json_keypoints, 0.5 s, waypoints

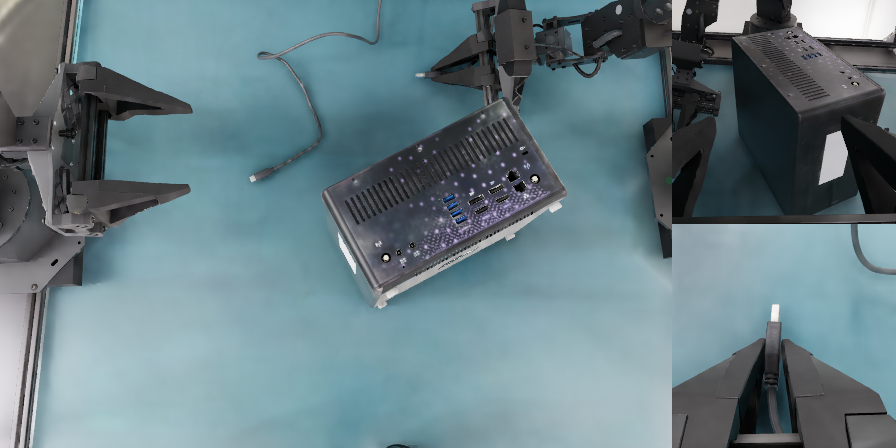R 183 -112 22, 7 86 -50, 97 6 24, 7. L -4 177 293, -1 -100 -8, -100 0 4, 70. Camera -185 24 793, 20 2 -98, -4 -100 -3
{"right": {"points": [174.8, -215.9, 81.9, 170.0, -113.2, 18.6, 195.9, -111.5, 25.0]}, "left": {"points": [-3.5, 296.6, 302.4, -49.6, 177.2, 294.5, 40.7, 176.8, 290.9]}}

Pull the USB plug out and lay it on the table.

{"right": {"points": [177.6, -215.8, 71.8, 173.1, -112.8, 9.7, 192.6, -111.4, 13.8]}, "left": {"points": [-3.5, 296.4, 302.3, -49.6, 177.0, 294.3, 40.7, 176.6, 290.7]}}
